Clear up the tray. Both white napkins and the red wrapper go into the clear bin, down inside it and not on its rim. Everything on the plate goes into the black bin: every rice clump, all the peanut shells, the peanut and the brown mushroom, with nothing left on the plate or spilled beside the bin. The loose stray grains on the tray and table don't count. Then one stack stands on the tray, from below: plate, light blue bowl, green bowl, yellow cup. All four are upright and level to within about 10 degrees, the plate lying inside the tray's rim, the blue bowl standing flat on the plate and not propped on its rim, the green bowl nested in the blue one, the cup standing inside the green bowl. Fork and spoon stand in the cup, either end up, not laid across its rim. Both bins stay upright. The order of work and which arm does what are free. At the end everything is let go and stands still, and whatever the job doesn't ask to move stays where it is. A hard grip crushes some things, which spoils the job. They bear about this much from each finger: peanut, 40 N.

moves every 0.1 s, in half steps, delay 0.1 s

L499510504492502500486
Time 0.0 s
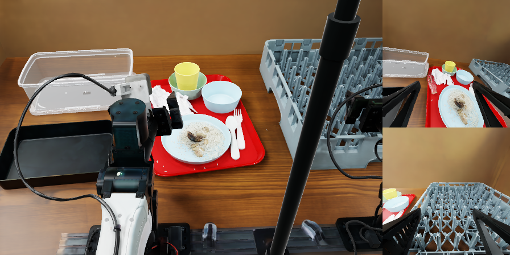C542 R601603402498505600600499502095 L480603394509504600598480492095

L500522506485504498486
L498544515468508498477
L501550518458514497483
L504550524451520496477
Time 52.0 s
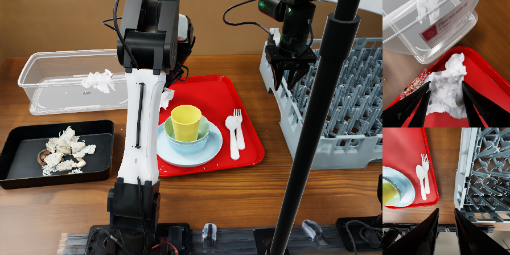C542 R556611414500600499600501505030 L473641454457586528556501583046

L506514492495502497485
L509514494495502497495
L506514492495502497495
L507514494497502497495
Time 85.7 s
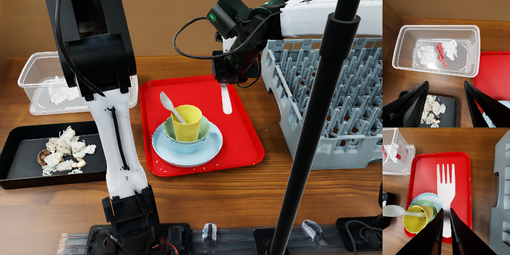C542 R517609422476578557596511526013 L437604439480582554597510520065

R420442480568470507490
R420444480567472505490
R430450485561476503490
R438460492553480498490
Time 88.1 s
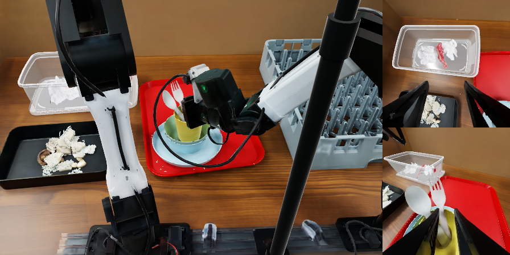C542 R498622416455540580587499549029 L437604439480582554597510520065

R494492502
R494490502
R496492501
R496490501
R494490502
R496492501
R496494501
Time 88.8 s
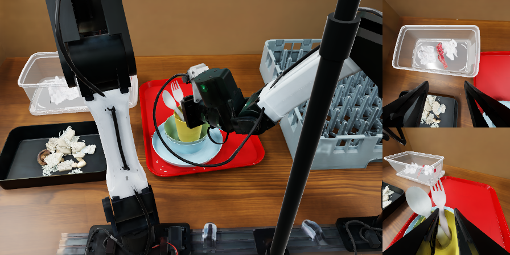C542 R498621416455540580587499549029 L437604439480582554597510520065

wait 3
R505492488
R509486481
R524470458
R539452444
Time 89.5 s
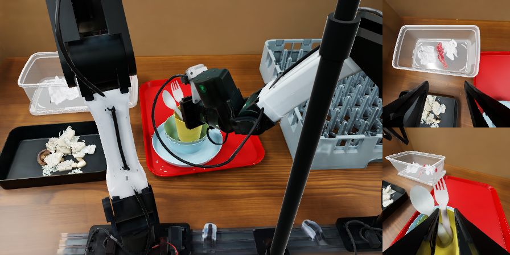C542 R497620414454541579586498551029 L437604439480582554597510520065

R557440435503504503500
R567442439501508504500
R579446446501508502500
R585446453501510504500
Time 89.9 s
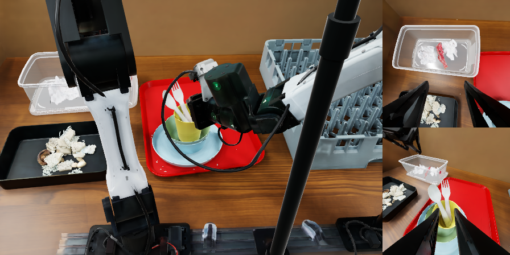C542 R504610402452540578585497553029 L437604439480582554597510520065

R574456466501510504500
R560470476501508504500
R543494489498508501500
R532512496498506499500
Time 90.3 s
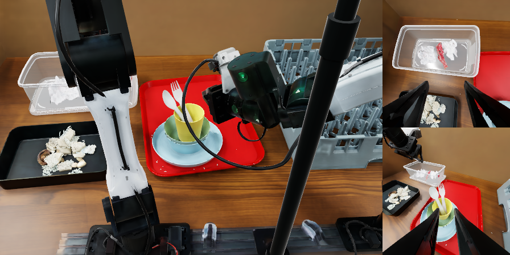C542 R511601398452538579585499552029 L437604439480582554597510520065

R522516498498506499500
R520516499498506499500
R520516499
R520514499
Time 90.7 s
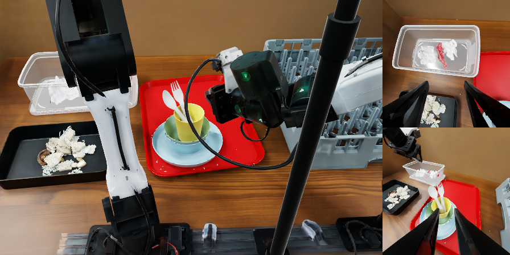C542 R512601397453539580586499551029 L437604439480582554597510520065

R516510500
R510504499
R506502500
R504502499
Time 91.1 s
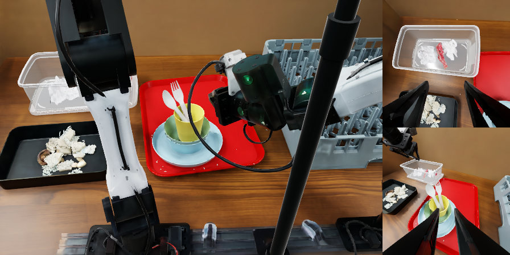C542 R514602397455539580587499549029 L437604439480582554597510520065

hold
hold
hold
hold
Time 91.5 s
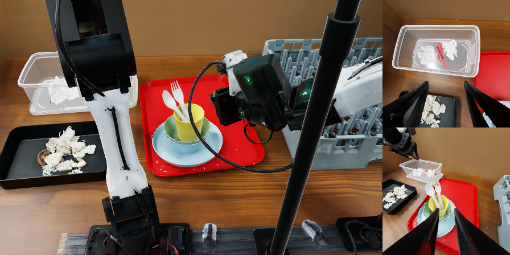C542 R515603397455539580587499549029 L436604439480582554597510520065

hold
hold
hold
hold
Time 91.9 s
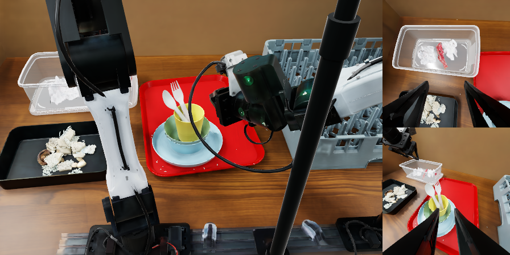C542 R515603397455539580587499549029 L436604439480582554597510520065

hold
hold
hold
hold
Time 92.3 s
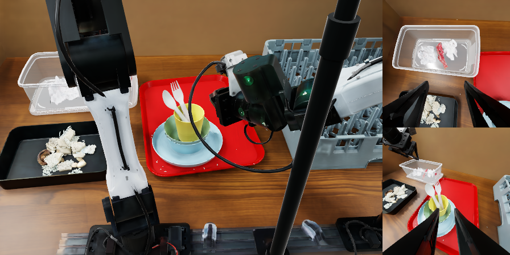C542 R515603397455539580587499549029 L436604439480582554597510520065

hold
hold
hold
hold
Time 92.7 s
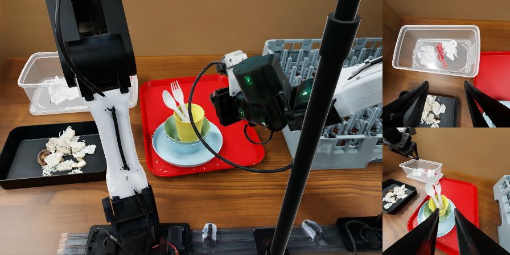C542 R515603397455539580587499549029 L436604439480582554597510520065

done
